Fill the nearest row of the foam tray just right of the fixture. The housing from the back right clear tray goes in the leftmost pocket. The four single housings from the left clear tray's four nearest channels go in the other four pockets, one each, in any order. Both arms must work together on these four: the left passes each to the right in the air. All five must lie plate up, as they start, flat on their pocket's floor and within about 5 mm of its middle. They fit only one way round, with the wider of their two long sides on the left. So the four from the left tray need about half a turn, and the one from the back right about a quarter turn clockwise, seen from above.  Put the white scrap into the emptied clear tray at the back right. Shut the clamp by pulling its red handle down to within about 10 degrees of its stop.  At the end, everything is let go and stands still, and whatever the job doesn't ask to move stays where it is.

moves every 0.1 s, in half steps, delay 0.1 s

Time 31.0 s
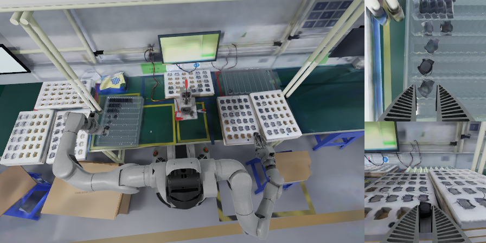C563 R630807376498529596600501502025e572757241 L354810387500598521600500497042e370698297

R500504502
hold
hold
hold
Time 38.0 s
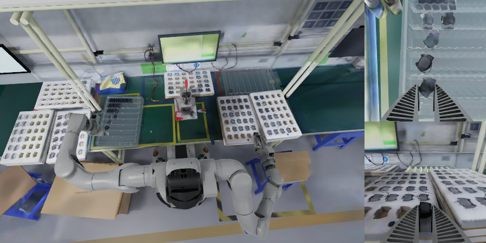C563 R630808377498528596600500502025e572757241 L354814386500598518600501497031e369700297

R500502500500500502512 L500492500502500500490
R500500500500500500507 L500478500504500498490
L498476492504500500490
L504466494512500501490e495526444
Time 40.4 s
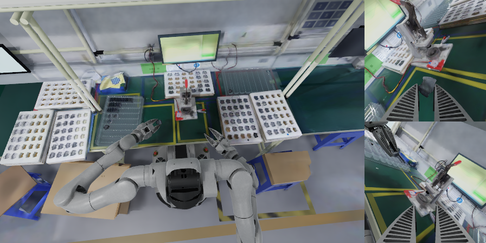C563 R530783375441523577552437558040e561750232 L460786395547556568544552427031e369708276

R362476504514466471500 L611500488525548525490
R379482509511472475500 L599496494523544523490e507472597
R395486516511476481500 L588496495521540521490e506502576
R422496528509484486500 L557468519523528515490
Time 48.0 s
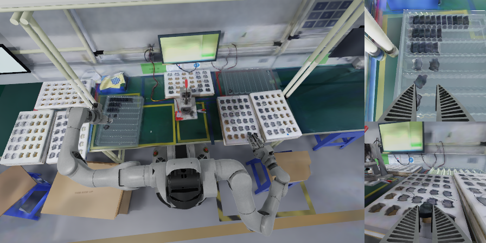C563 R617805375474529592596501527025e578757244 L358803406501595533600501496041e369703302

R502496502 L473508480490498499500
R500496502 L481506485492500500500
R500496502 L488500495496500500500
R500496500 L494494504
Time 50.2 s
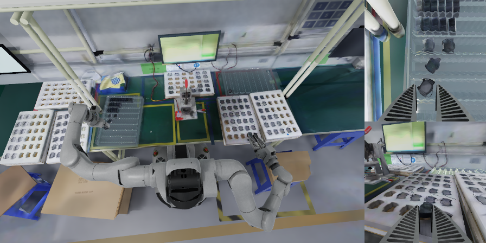C563 R619806375470528591595501531025e581759248 L353810401500598520600500497041e370702310

R496510500e510494499
R500510498
R500510498
R500510498
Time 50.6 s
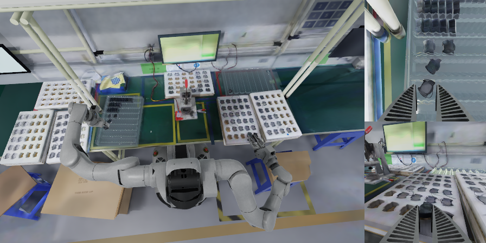C563 R618807376469527591595501531025e582758248 L353809401500598520600500497041e370702310

R500508498
R498506500
R498506500 Le500490502
R498506500 Le500490502
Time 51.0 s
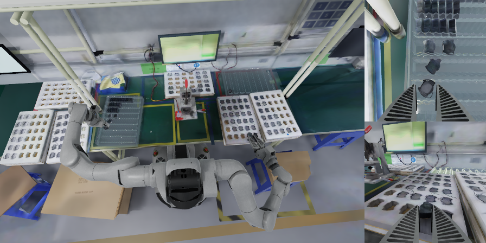C563 R618807375469528591595501531025e582758248 L353810400500598519600501497041e370701310

R500504500 L497488510
L502498502
L502506496
L502504498
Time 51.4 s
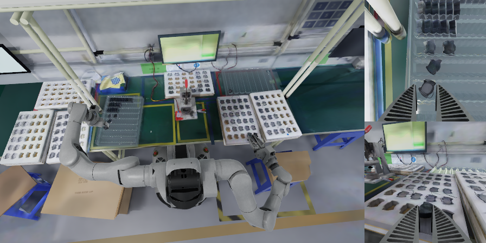C563 R618807376470528591595501531025e582758248 L353810401500598520600501497041e370700310

hold
hold
hold
hold
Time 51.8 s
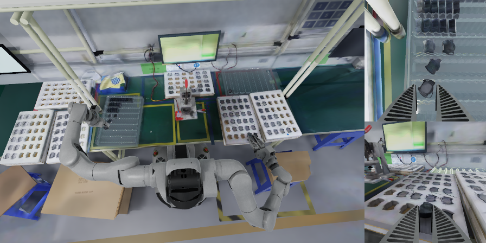C563 R618808376470528591595501531025e582758248 L353810401500598520600500497041e370700311

L500506500
L500510500
L502508498
L504510496
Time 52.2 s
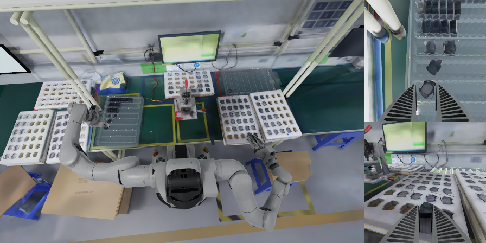C563 R618808376470528591595501531025e582758248 L352810401500598521600501497041e370701311

L502512498
L502510500
L504510498
L504512496
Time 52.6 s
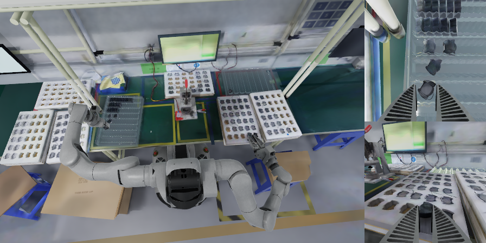C563 R618808376470528591595501531025e582758248 L353812401500598521600501497041e370701311

L504512498
L504510498
L504506498e502494508
L502504498e502494508
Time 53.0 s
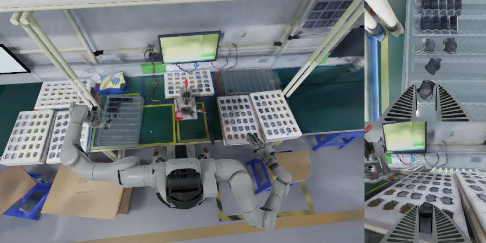C563 R618808376470528591595501531025e582758248 L354814400500598519600500497041e370701311

L498492508
L500496504
hold
hold
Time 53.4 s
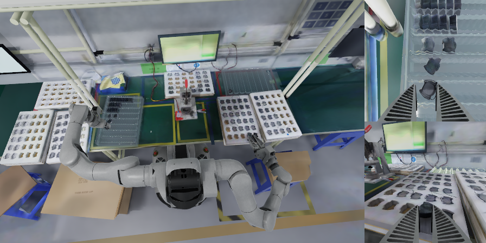C563 R618808376470528591595501531025e582758248 L354813401500598520600500497041e370701311

hold
L500502496
L500502496498500500500
L500502492
L498502492
L500502492498500500480
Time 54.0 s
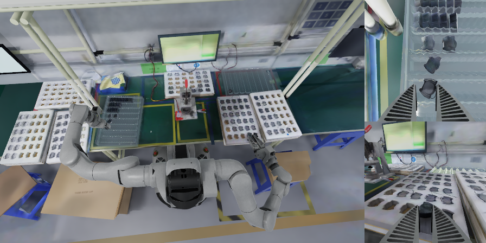C563 R618808376470528591595501531025e582758248 L353814400500598519600501497041e370701311

L502502494498500500480
L500500496500500500492
L500502496500500500493
L500502498500500500493
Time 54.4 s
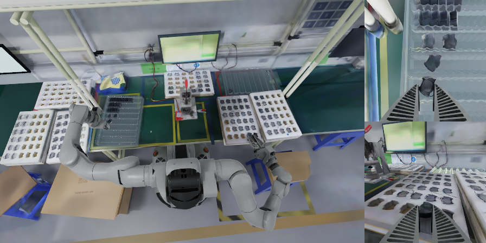C563 R618808376470528591595501531025e582758248 L353814399500598519600501497030e370701311

hold
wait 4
L502496498
R500500500500498500500 L502492498
L500478498504500500490
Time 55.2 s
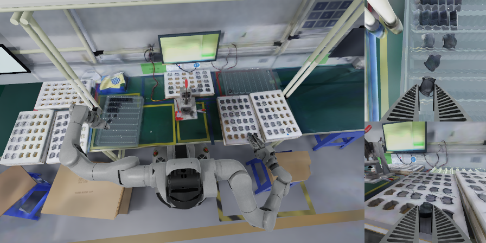C563 R618808375470528591595501531025e582758248 L353813399500598519600501497030e370699309

R498498502502496500500 L500468500506500498490
R498500502502494500514 L502454502514500501490
R500500502500494500511 L513440511522500499490
R500498502500496500507e518490501 L530456498526502501490
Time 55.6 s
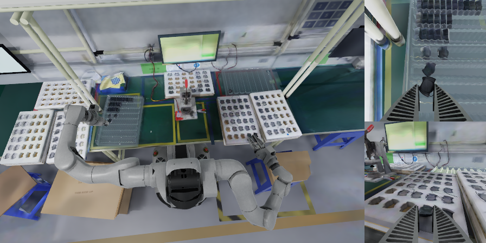C563 R618808375467528590594501534034e583758250 L354799405500595532600501497030e369698302

Re516490497 L561466491532504498490e491582377
R504502496 L605466486538508494490e492614355
R504502496 L630462475544510495490e499626338
R500492498 L645472450540514494490e507614334
